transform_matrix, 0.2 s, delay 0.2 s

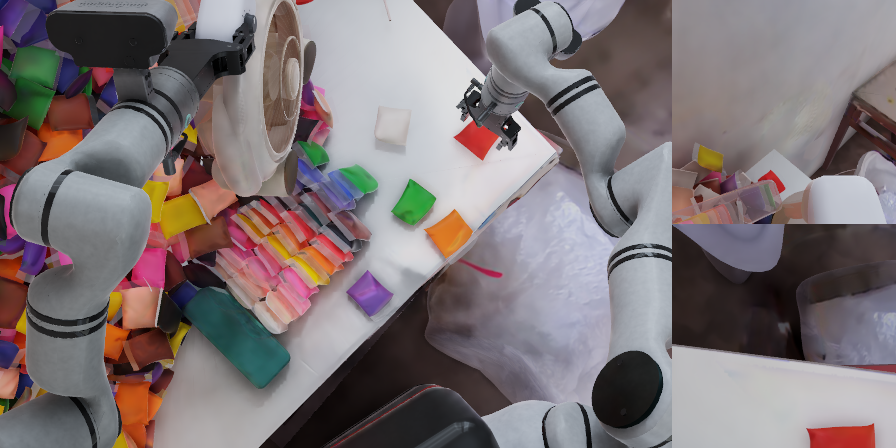R 374 -391 42, 0 -1 -100, -96 -29 0, 64. L 524 -83 436, 50 -55 -66, -61 -77 17, 45. Camera 154 5 1223, 18 -11 -98, -53 -85 0
right matrix: 0.291 -0.957 0.000 0.374 -0.957 -0.291 -0.006 -0.391 0.005 0.002 -1.000 0.042; gripper: 0.064
left matrix: 0.607 -0.615 0.504 0.524 -0.321 -0.770 -0.552 -0.083 0.727 0.173 -0.664 0.436; gripper: 0.045

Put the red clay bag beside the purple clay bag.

right matrix: 0.292 -0.956 -0.008 0.375 -0.956 -0.292 -0.003 -0.391 0.001 0.008 -1.000 0.014; gripper: 0.037
left matrix: 0.605 -0.615 0.505 0.524 -0.322 -0.770 -0.551 -0.083 0.728 0.171 -0.664 0.436; gripper: 0.000
